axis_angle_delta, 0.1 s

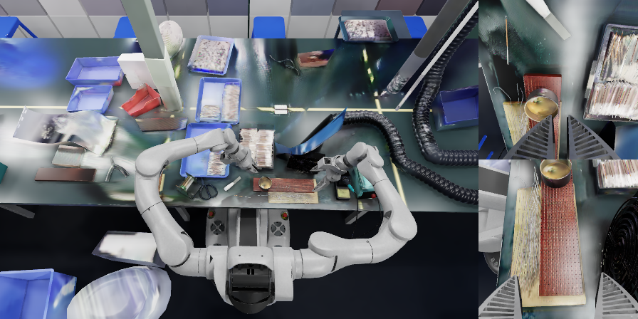R 448 -334 91, 0 42 -91, 100 -3 -1, 101. L 487 -34 134, 1 -43 -90, 100 2 1, 17. Camera -110 17 1393, 46 2 -89, 1 -100 -2

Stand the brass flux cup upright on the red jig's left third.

right position: 0.2 0.2 0.3; rotation: 0.76 -0.56 0.33 0.4; gripper: 10.2
left position: -0.1 0.2 0.0; rotation: 0.82 0.56 0.11 0.3; gripper: 1.8
